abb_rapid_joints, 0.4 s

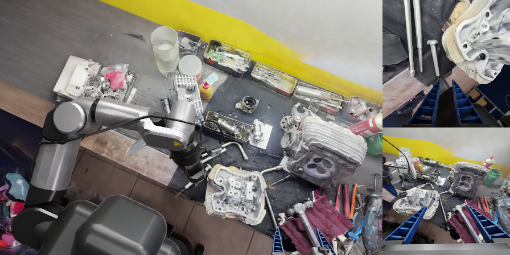R joints 51 -57 -95 -124 54 -76 66, 241 -417 213, 77 28 -58, 36 -93 3, 101. L joints -110 35 -72 -85 -54 -79 -136, 263 -101 81, -28 -29 -91, -43 -81 39, 27. Camera 182 -132 1004, 26 11 -96, 41 -91 0
T_ROB_R: MoveAbsJ [50.7,-56.9,-95.3,-124.2,54.5,-76.1,66.2], vmax, fine, tool0;
T_ROB_R: g_MoveTo 101.0;
T_ROB_L: MoveAbsJ [-110.0,35.1,-72.1,-85.5,-53.6,-78.5,-135.8], vmax, fine, tool0;
T_ROB_L: g_MoveTo 27.3;

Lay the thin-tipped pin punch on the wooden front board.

T_ROB_L: MoveAbsJ [-117.0,33.2,-79.0,-84.3,-54.3,-78.9,-139.0], vmax, fine, tool0;
T_ROB_L: g_MoveTo 26.2;
